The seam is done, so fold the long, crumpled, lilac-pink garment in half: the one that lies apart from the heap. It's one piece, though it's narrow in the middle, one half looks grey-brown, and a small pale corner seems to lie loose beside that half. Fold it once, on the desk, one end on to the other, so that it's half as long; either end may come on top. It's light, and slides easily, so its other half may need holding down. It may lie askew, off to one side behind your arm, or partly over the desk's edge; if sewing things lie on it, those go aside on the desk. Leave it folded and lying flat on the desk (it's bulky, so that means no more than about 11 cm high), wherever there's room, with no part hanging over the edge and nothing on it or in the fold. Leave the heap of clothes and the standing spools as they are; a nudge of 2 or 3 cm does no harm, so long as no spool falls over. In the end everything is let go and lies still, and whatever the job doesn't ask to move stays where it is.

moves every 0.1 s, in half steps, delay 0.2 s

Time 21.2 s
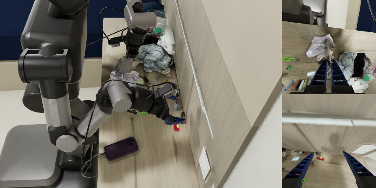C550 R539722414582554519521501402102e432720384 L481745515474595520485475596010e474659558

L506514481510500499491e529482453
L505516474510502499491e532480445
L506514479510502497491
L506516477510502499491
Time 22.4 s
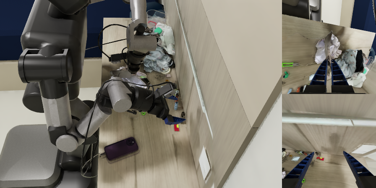C550 R539722414582554519521501402102e432720384 L483753503477590538487458590010e487656531

L506514485506502499491
L503518486504502498491
L503520486506502499491
L501522486506502499491
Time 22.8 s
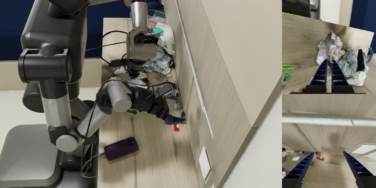C550 R539722414582554519521501402102e432720384 L484756500478588542487454588010e488657522

L499522488
L499522488504500500491
L499522490504500500490e499510468
L497520492504502500490e499508472
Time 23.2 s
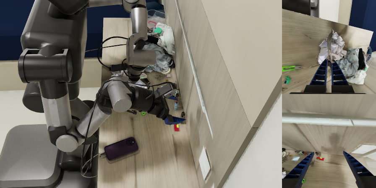C550 R539722414582554519521501402102e432720384 L484759497479586546487451586010e489660516

L499516494
L499516492502500498490
L499516494
L498512496502502500490
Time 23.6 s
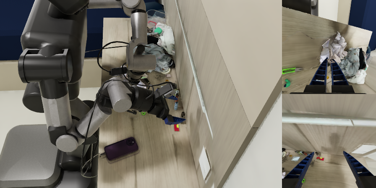C550 R539722414582554519521501402102e432720384 L484762495480585548487449585010e489661511

L498512498
L498514496
L496516496502500500490
L496516496
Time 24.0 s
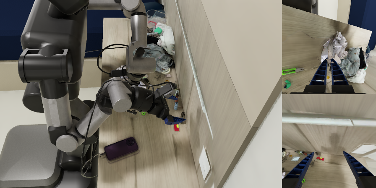C550 R539722414582554519521501402102e432720384 L484763495480584550488447584011e488663509

L496516496
L496514496502502500490
L497514494
L499516494
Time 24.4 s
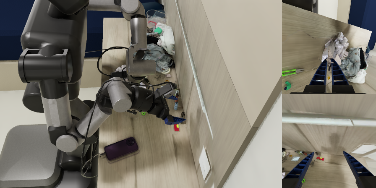C550 R539722414582554519521501402102e432720384 L485765494480584551487446583011e488665507

L499516494502500500490
Re500500500 L496512496e496522498
L496512496
L497512494
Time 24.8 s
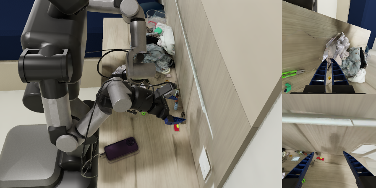C550 R539722414582554519521501402102e432720384 L485767493481582553488444582012e487667504

L496508496
L496508496
L496506498
L496506498
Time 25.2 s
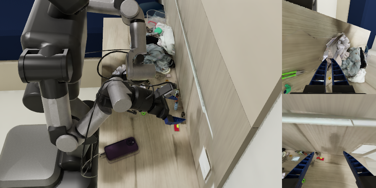C550 R539722414582554519521501402102e432720384 L485767493481582554487444582012e487668504

L496506496
L496506496
L496506496
L496506496
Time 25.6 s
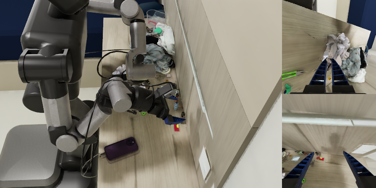C550 R539722414582554519521501402102e432720384 L485767493481582554488444582012e487668504

L496506496
L496506496
L496506496
L496506496
L496506496
L488500497496512502490
L478494500492522503490
L482494498492518503490
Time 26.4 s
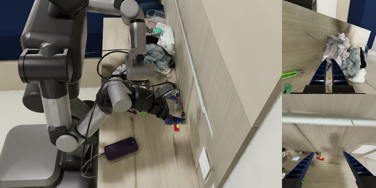C550 R539722414582554519521501402102e432720384 L484767493482582554489444582012e487668505

L484490500494518503490
L482486500492524503490
L486488499492518501490
L488486501494520503490
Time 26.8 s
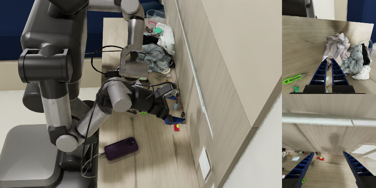C550 R539722414582554519521501402102e432720384 L480765493487584552503448585012e488665507

L487482505491524507490
L490488501493518505490
L492486503493516505490e501474506
L489482507493524509490e501468510
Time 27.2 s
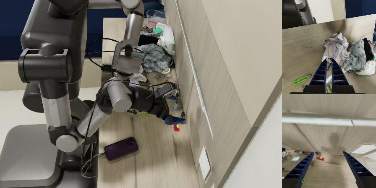C550 R539722414582554519521501402102e432720384 L477762495492586550517452586012e489661510

L495486510495516506490
L493486507495516506490
L489482509493524509490
L493488505495516506490
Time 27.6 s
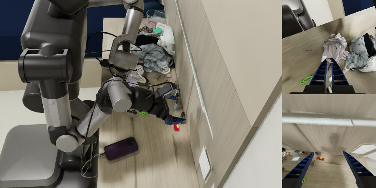C550 R539722414582554519521501402102e432720384 L475759496494588548531456585012e489656512

L500496498
L500500496
hold
L500500496
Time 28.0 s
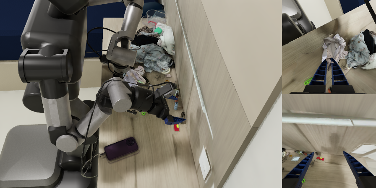C550 R539722414582554519521501402102e432720384 L474757498495588546539459582011e489654515

L500500496
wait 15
L492498499500500502490
L484496498
L480496500502500504490
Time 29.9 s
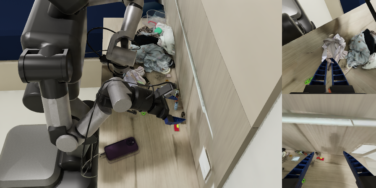C550 R539722414582554519521501402102e432720384 L474757497495589546539459583011e489654514

L484498500
L486498501502500504490
L484496502
L486496503502500504490
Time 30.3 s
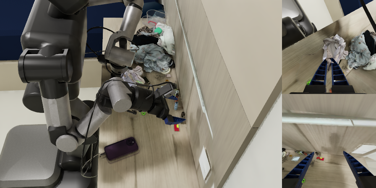C550 R539722414582554519521501402102e432720384 L472757497494589546540460582011e489654514

L488498503e499492488
L488498501e499492486
L490498503504500502490
L490498503
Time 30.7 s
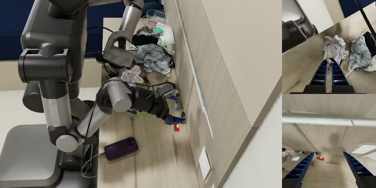C550 R539722414582554519521501402102e432720384 L469756496492588546541461582011e489653513

L496500504
L494498503
L490498503
L488498503502500504490
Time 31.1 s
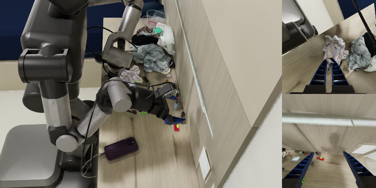C550 R539722414582554519521501402102e432720384 L467756496491588547541460582011e489653512

L490498501
L490498501
L488498501
L488498503502500504490
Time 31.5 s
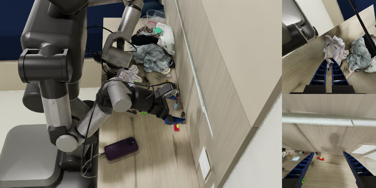C550 R539722414582554519521501402102e432720384 L465756496490587547542461582011e489653511

L494498501
Le499494494
hold
L502500504
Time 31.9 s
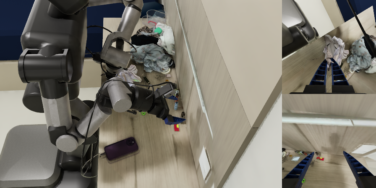C550 R539722414582554519521501402102e432720384 L464755496488587548543461582011e488653511

L500500504
L500500504
hold
hold
hold
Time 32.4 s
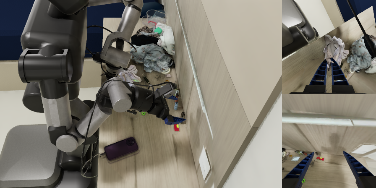C550 R539722414582554519521501402102e432720384 L464755496488587548543461581011e488653510

hold
hold
L512504499498504498490
L524506497498508498490
L530506497496510498490
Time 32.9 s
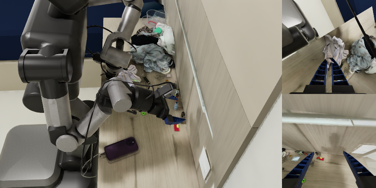C550 R539722414582554519521501402102e432720384 L464755496488587548543461581011e488652510

L522504498498508498490
L520506498498506498490
L523508496498508498490
L523508496498508498490
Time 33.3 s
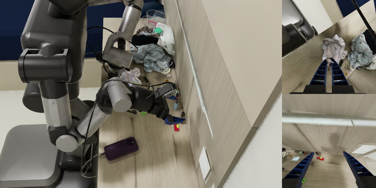C550 R539722414582554519521501402102e432720384 L469757496492588547547462579011e488652511

L521508496498508498490
L517508496498506498490
L513512493
L509514493500504500490
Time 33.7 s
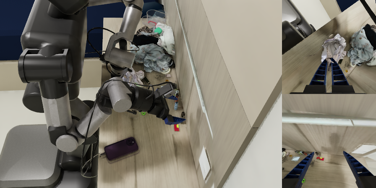C550 R539722414582554519521501402102e432720384 L473758496495588547550462577011e488652511

L505514494
L504512496e500522498
L504510496502502500490e500522500
L503510494
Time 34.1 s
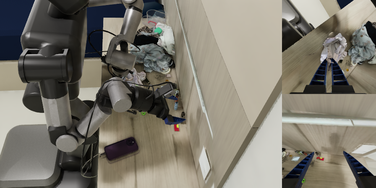C550 R539722414582554519521501402102e432720384 L475760495497588547552462576011e488654509

L503510494
L503510494500502498490
L503512494
L503512494
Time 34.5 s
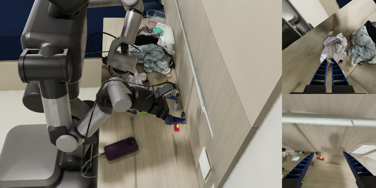C550 R539722414582554519521501402102e432720384 L476761495497588548552460576011e489657509

L503514494500502500490
L502514496
L504514496502502500490
L504514496
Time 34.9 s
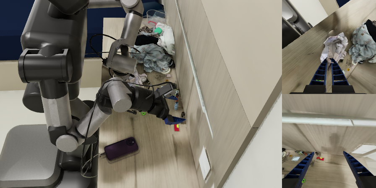C550 R539722414582554519521501402102e432720384 L477763494498587549552460575011e488658508

L502514496
L502512498
L502508500
L500506500
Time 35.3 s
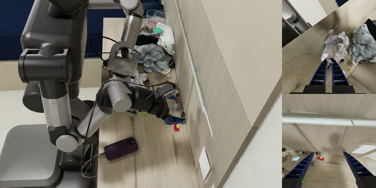C550 R539722414582554519521501402102e432720384 L477764493498587550553459574012e488660506

L500506498e500512504
L500506498e500512504
L498506498
L498506498
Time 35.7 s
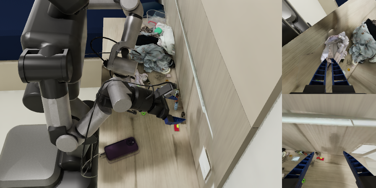C550 R539722414582554519521501402102e432720384 L477764493498587550553458574012e488660507

L498506498
L498506498
L498506498
L498504498
L498504498
L500506498
L500506498
L498504498500502500530
L498504498500502500530
L498504498500502500522
